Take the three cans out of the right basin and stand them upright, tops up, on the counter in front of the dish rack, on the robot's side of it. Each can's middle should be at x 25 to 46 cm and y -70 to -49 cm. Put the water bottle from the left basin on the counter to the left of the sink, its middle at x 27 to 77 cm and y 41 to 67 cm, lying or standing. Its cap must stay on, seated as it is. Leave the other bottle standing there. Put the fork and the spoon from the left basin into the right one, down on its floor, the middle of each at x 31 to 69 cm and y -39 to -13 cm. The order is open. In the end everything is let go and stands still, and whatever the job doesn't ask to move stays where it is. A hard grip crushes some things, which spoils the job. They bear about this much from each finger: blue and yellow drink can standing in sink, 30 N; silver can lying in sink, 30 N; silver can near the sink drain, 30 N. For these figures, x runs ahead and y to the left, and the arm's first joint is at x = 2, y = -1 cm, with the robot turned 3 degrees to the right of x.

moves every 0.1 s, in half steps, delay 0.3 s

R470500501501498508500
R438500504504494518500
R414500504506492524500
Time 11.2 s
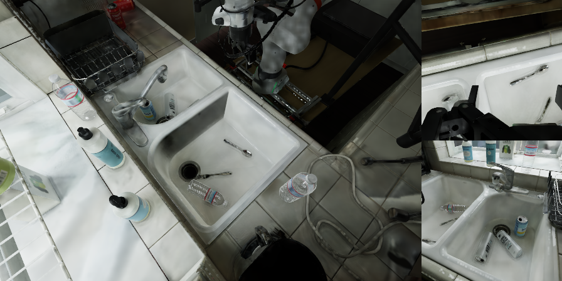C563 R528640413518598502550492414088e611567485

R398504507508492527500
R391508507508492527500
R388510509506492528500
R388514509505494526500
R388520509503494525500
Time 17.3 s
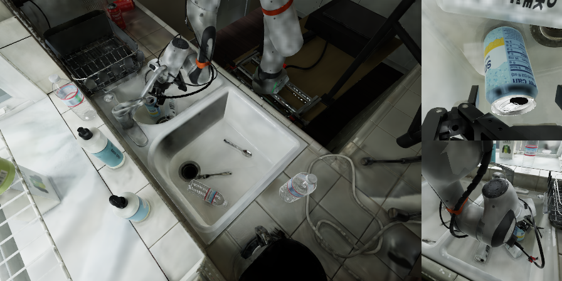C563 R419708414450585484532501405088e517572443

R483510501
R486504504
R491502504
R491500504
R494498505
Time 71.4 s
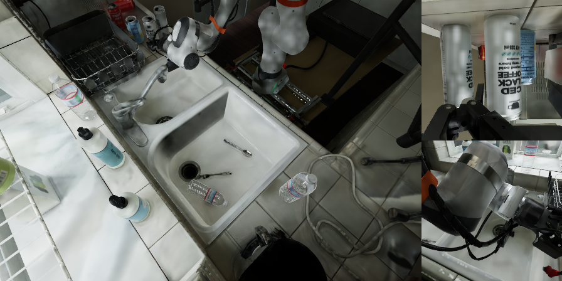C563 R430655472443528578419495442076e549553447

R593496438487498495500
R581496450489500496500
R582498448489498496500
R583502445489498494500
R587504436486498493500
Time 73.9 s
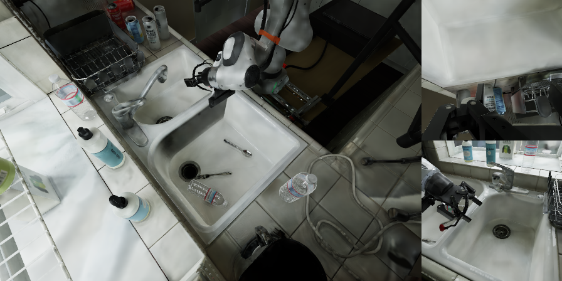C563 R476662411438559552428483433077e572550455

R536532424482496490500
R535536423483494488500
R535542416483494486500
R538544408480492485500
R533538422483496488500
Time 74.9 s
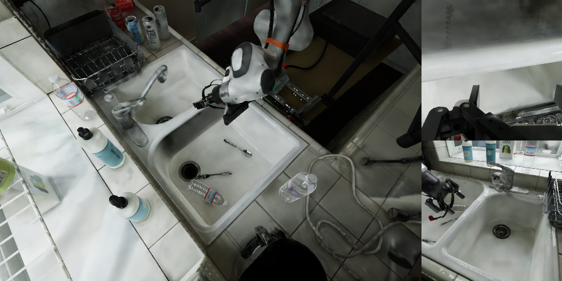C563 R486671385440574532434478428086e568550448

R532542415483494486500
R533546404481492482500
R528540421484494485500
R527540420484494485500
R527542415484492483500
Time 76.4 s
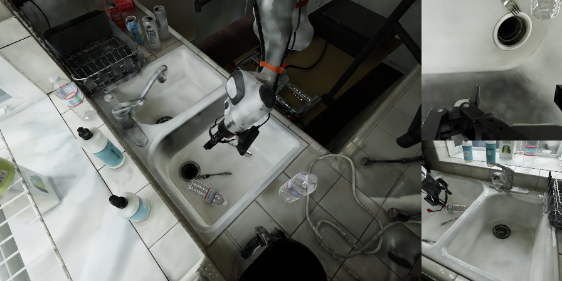C563 R497689343456590498445471421086e556556429

R517540420485486482500
R516542414485484482500
R516546405483482481500
R513540422486486484500
R508548422485486482500
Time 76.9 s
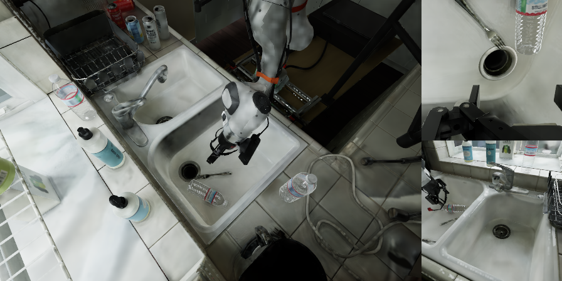C563 R501694329465593486450469419086e551560421

R504556421484484483500
R500560419484482483500
R499556430484486485500
R491558447488490488500
R487554462491492491500
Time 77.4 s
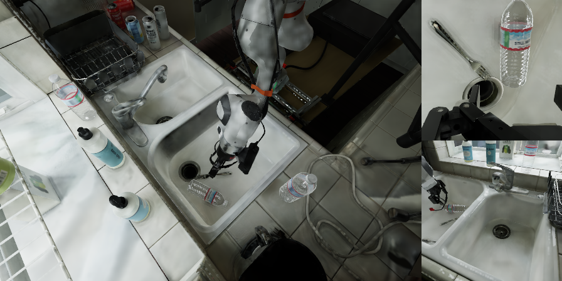C563 R502701317474594476455466418086e545566414

R485548472493494494500
R487542475493496494500
R490534478494496496500
R490528483495496498500
R489524485495496498500
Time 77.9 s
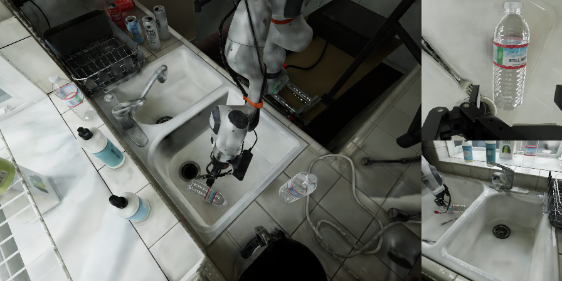C563 R500711312480594471457465417086e538573408

R490522487
R488522488
R489522490
R491518489
R492512493e489514494
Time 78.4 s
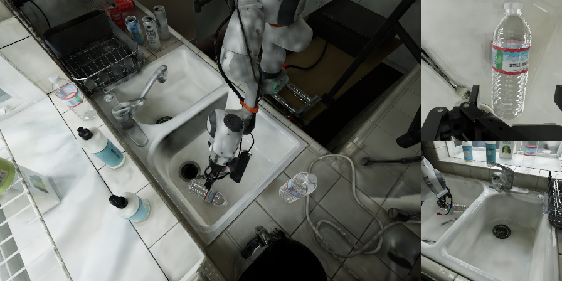C563 R499715310482593469457464417086e535577406

R494508492e491510495
R497504493
R499504494
R504504494
R504504494
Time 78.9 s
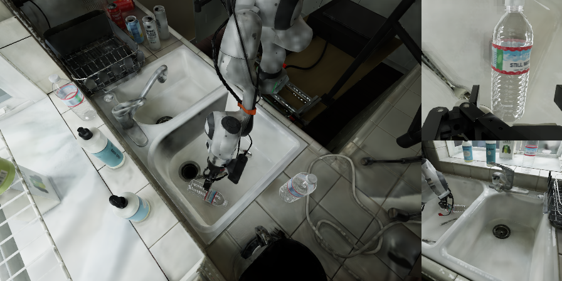C563 R497717310482593469458464417086e533579405

R503502497
hold
hold
hold
hold
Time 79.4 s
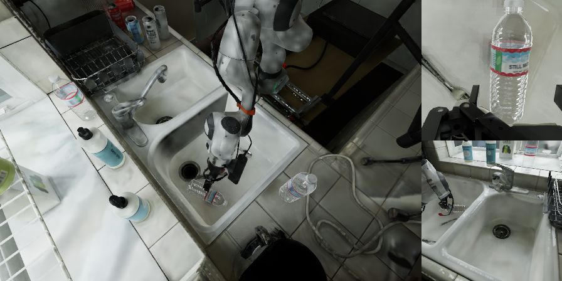C563 R498717309482593468458463417086e533579405

hold
R491526489
R485552476
R478572466
R477590460
R478598455
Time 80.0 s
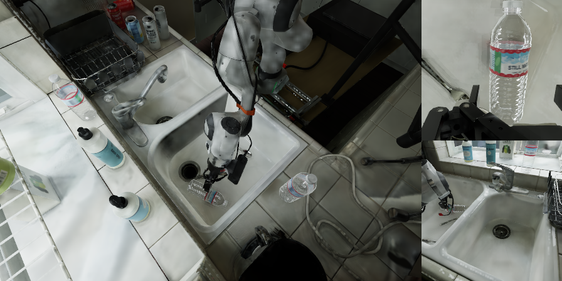C563 R497720308482593468457463417086e532583402

R485574463
R487558466
R487544471
R487532477
R489526481
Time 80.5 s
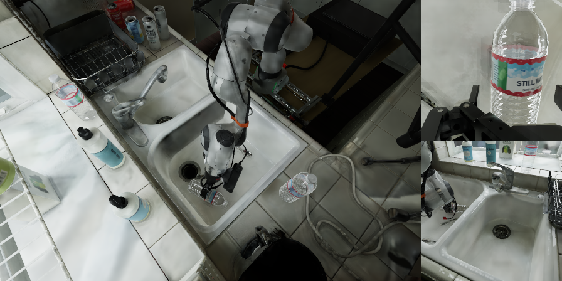C563 R495734303484593468457464417086e529594396

R491520484
R494516487
R496510491
R497504493
R498502495
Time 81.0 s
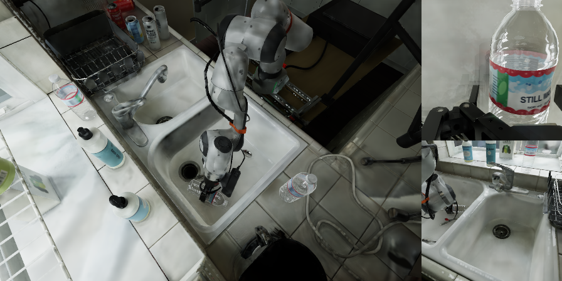C563 R493739301483593468457464417086e528599394

R496500495
R498500496500500500460
R499500498500500500460
R500502500500500500460
R500502500500500500460
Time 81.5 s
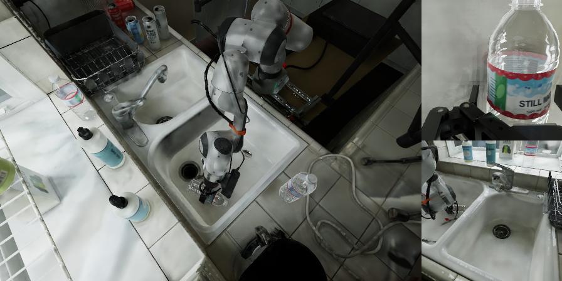C563 R493739300483593468458463417079e528600393

R500502500500500500460
R501502502502500499460
R501502502502500499460
R501502502502500499460
hold
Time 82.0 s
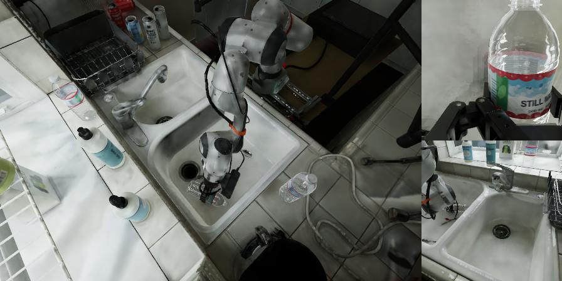C563 R493739300482593467458463417062e528600393

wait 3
R502482505
R503462512
R496428520
R488396527
R472368541
R463356554
R458354563
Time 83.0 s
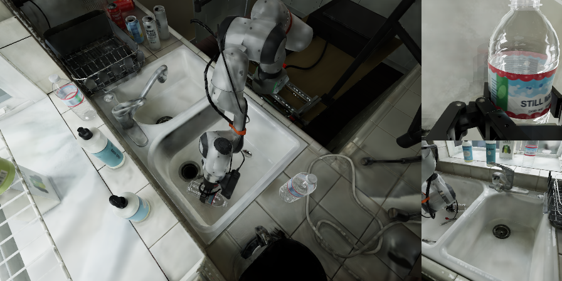C563 R491732299483593467457462418062e526595398

R461356568e509392597
R481398559e516416570
R502438548504496500490
R521470537504496500490
R526488528504496498490
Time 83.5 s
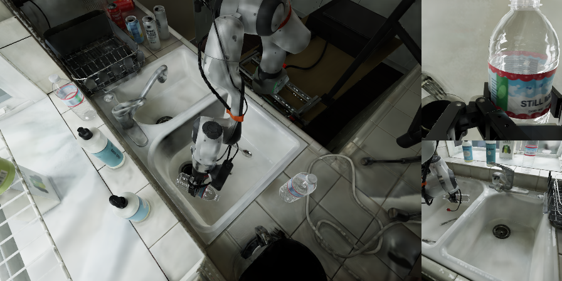C563 R480711303482592466456462419062e524585407

R520490524
R512486521
R507484516
R504484514
R501490508
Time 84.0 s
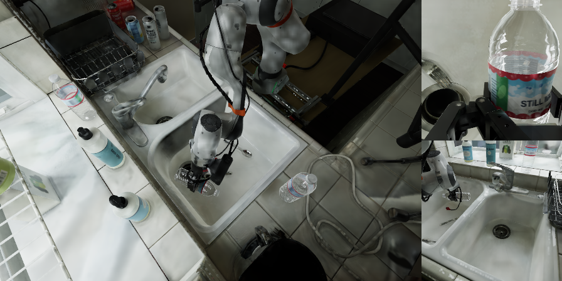C563 R483709306483593467457463418062e525580411

R502496504
hold
R499504498
R498504496
R498504495
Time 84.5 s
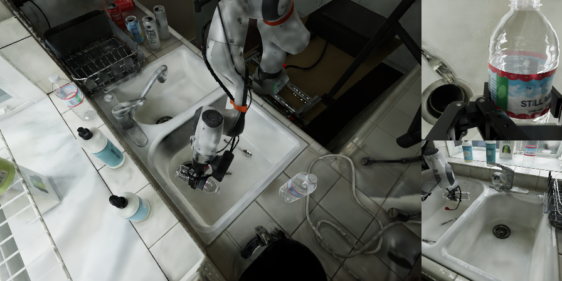C563 R483707308483593468458463417062e527578412

R498504495
R498504495
R498504495
R498504495
R498504495
R498504495
R498502495
R498502495
R498500495
R498500495
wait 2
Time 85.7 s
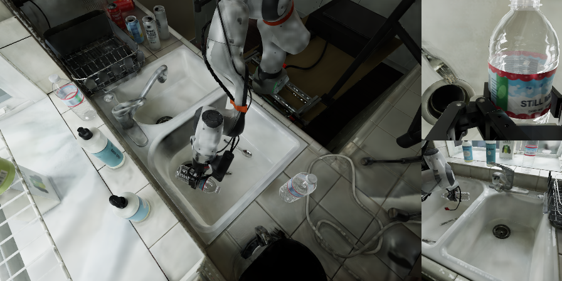C563 R483707308483593467457463417062e526578412

hold
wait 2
R526488510504488498490
R554476517506478495490
R568470524507474492490
R581462538509470491490
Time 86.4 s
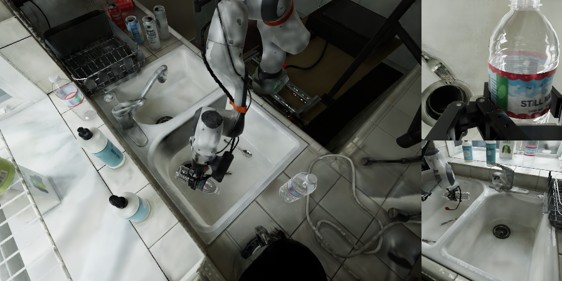C563 R483707307483593467458463417062e526578413

R587456551509468491490
R588454559510466493490
R591452564512466492490
R590454567513466494490
R588456568513466494490
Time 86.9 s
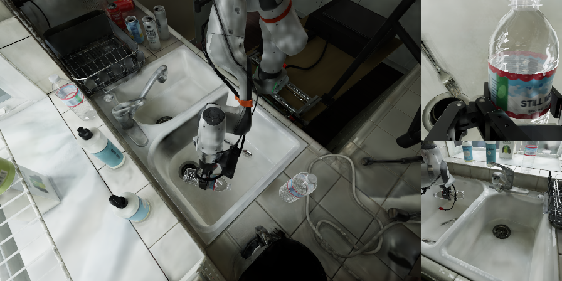C563 R499701308498595468475468409062e524574421

R587458570514464496490
R586460573514464496490e552446547
R581460573512466497490e557446544
R579462574513466499490
R577462577513466499490
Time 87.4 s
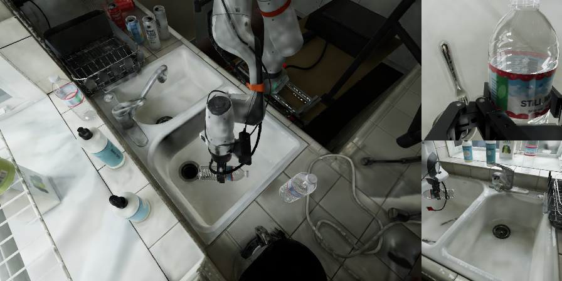C563 R514692314511595472492473404062e526569429

R572466577515466500490
R570468576513466501490
R570470572513466501490
R564474570513468501490
R565476567513466501490e563464522
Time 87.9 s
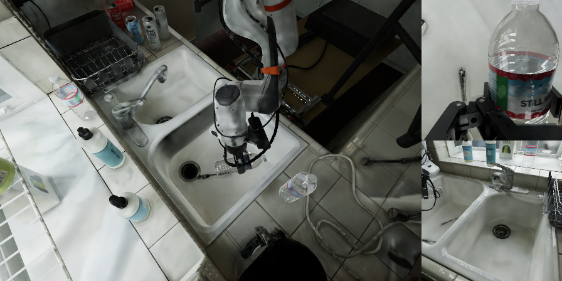C563 R530683321523595480514476404062e532563436

R565478565512464501490e557468520
R558482560512466503490
R559484557511466506490
R561484553511464504490
R552490547511468504490
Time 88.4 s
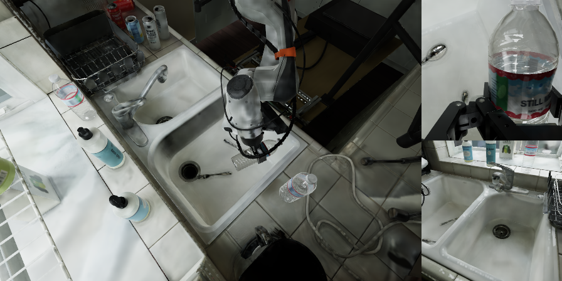C563 R545673328532594489536478409062e536559442

R556490541508464503490
R560486536507460501490
R547488531507468501490
R549484522505464502490
R553480515503458503490
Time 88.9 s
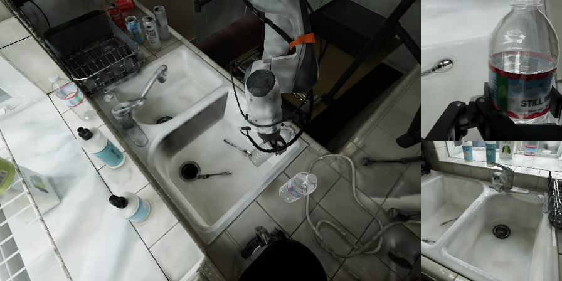C563 R561667334534594501558479421062e539557445

R540488510502468505490
R547488501501464508490
R550490495500458509490
R560490482496450511490
R561494470494448511490
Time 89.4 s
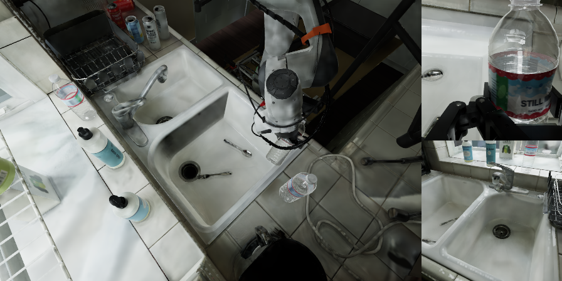C563 R571662335536593507572477435062e538558443

R555502457493450514490
R549506447490452516490
R525512454492464517490
R518514448491466519490
R517516440489466520490
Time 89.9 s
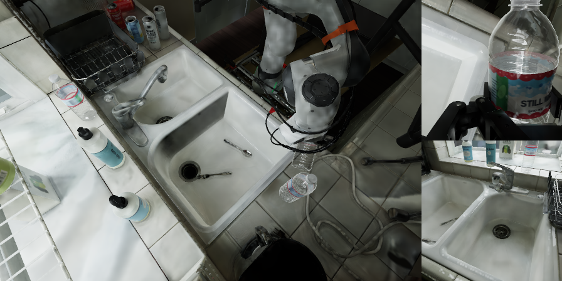C563 R590657329534593511590472466062e540559434

R514516439489470518490
R522516433488470517490e527518433
R525518425485470516490e519526430
R527520420485470516490
R529530414484470514490
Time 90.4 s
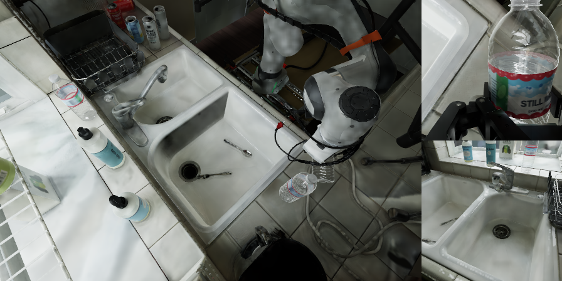C563 R597658320528596510595474486062e543562424

R531542413485472511490
R531550413484474509490
R521546431488482508490
R514554443490488507490
R504556456492494506490
